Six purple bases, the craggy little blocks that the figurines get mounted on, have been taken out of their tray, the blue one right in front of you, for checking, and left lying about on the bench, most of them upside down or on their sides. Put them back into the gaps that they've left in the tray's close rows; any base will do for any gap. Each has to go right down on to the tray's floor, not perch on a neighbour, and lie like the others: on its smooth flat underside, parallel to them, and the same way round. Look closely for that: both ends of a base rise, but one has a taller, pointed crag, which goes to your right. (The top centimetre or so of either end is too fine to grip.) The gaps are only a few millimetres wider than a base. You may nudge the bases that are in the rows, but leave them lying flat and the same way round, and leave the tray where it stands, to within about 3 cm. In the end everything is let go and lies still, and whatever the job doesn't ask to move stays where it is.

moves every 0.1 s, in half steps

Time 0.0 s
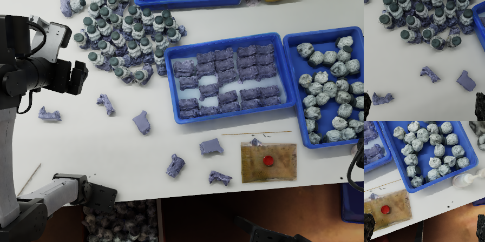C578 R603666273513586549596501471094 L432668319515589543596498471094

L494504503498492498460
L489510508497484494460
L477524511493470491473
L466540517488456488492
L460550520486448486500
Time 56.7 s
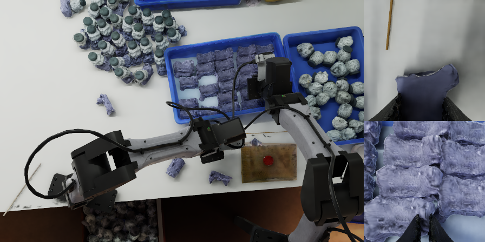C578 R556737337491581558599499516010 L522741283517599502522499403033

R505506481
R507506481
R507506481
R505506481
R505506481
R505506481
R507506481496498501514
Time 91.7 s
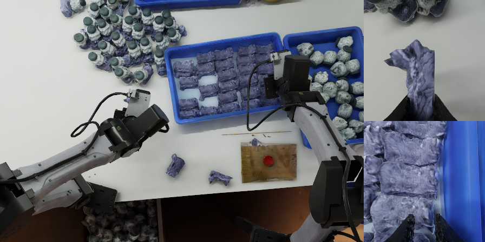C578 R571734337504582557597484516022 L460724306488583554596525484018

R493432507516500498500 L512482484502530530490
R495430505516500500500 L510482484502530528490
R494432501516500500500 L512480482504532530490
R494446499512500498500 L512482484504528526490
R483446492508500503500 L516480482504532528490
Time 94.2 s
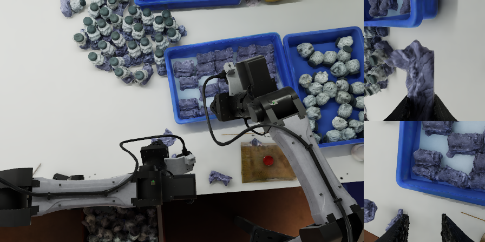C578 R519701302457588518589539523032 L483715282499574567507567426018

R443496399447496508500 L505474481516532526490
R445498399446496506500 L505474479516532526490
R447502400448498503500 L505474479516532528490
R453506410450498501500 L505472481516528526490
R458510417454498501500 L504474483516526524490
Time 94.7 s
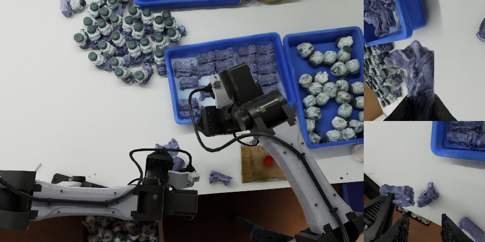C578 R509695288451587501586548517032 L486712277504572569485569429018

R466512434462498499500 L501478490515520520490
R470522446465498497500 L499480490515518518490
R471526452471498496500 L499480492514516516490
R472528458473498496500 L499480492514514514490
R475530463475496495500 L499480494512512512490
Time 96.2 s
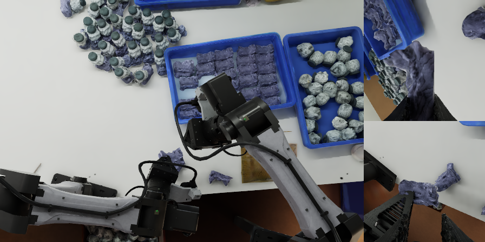C578 R501695279450586490585551513032 L489710272509569572468570437018

R495534480483498492500 L495488505509502505490
R500524484487498496500 L497490505507500503490
R502510488492500497500 L498494502
R505504491
R503500493
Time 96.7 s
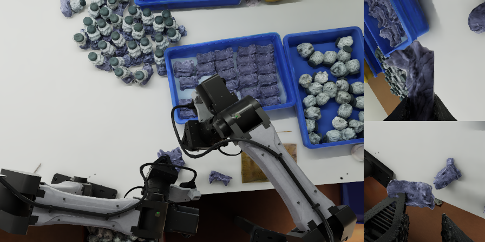C578 R500700277451586484586551511032 L488709272508566575465572440018

R501500496
R502500498
hold
hold
hold
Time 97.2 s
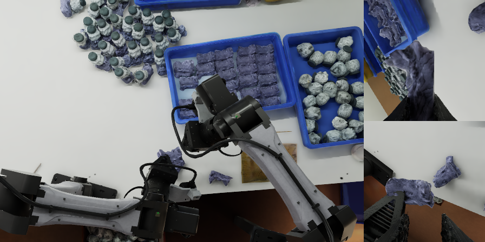C578 R501700277452586483586550511032 L488709272508566575465572440018

R496506501504502501500
R492512501507502503500
R486520498509502505500
R476518503513502508500
R477500511516502510500
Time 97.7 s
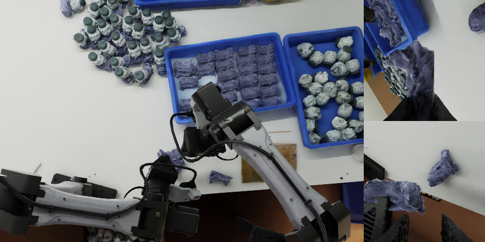C578 R500708273455587479588548508032 L488709272508566575466572440018

R478492513518502510500
R478486517518502510500
R481492511515502508500
R484486512515502508500
R486486512515500508500
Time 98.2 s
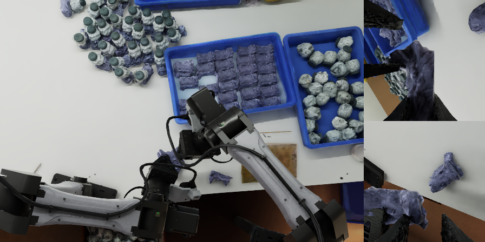C578 R497711272454586480587549508032 L488709272508566575466572440018

R488486512515500506500
R487490510513500506500
R489490510513500506500
R491490509513500504500
R493490507511500505500
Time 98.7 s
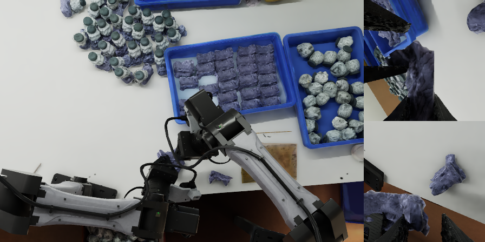C578 R496713272453586480587549508032 L488709272508566574465572440018

R493488507511500505500
R493488507511500505500
R495486507511500505500
R495484507511500505500
R495484507511498505500 L500496502
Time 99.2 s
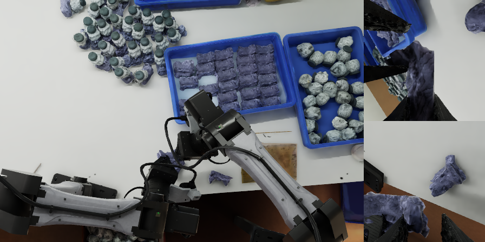C578 R496713272453586481587549508032 L488709272508567574465571439018

R495484507511498505500 L500496502
R495484507510498503500 L500498502
R497484505508500503500 L500498502
R499486504508500501500 L500498502
R501490506
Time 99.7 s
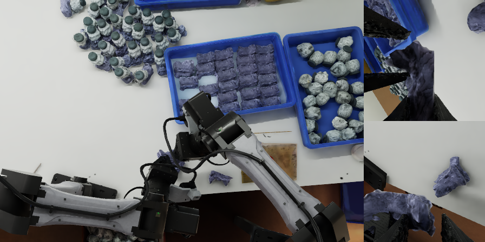C578 R495711272452586483586550510032 L488709272508566575465572440018

R503496508
R505500507
R503500506
R503498506
R501498504
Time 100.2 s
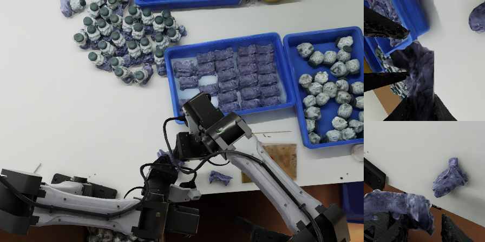C578 R495711272452586484586549511032 L488709272508566575465572440018

R501498504
R501498504
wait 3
R498498502500500502468
R498498502500500502468
R500498502500500500488
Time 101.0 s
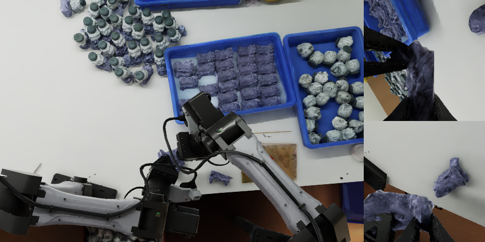C578 R495711272452586484586550511012 L488709272509566575466572440018

R500500502500500500489
R500500500500500500489
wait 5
L498502500498500502518
L498502500498500502518
L498502500498500502513
hold
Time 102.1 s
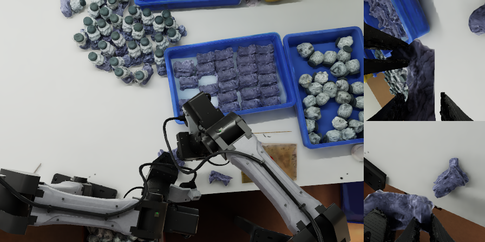C578 R495711272452586484586550511011 L488708272509566574466572440034

hold
hold
R501504510 L489496493501498504500
R503510520502498502490 L480490487499496506500
R512520541508498497490 L479478469495496509500
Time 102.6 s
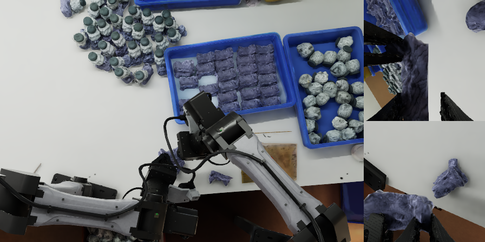C578 R496711273452586484586550511011 L487708271508567574466572439034

R519530560511498494490 L483468452493498509500
R528524583520500487490 L490482455481498511500
R539520602530502482490 L485510466474498516500
R535516590530500482490 L483524482475496520500
R534514580529498480490 L486530490470498518500
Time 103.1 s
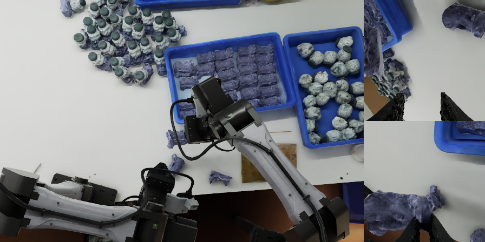C578 R501710287457590499589543515011 L485707265505575565465563430035

R534518582529498478490 L489532495468500519500
R537520592529500478490 L491536495466502517500
R542522597531500475490 L497536490463504511500
R545522601533500475490 L498536488461506508500
R544522599533500475490 L500534488460506504500
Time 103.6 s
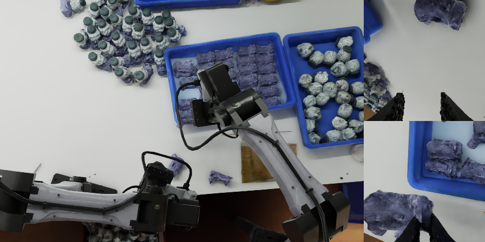C578 R508709301466593516593530521011 L482714265496587549462544419035

R546524598533502475490 L506530487460508500500
R549524602533504473490 L510528484459510496500
R551526602533504473490 L514526482459510494500
R553532604533504473490 L516522482458512490500
R555538601533506475490 L520520481458514488500
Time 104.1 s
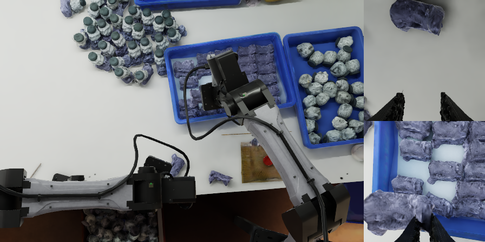C578 R518710317479591535597514521011 L481719265496596528462525411035

R547540592529506478490 L522516481462516485500
R543562575521506479490 L527514480459518480500
R536582555513504480490 L532510481460518477500
R530588538506502483490 L532506483464518477500
R523584521500502486490 L536500485466520471500
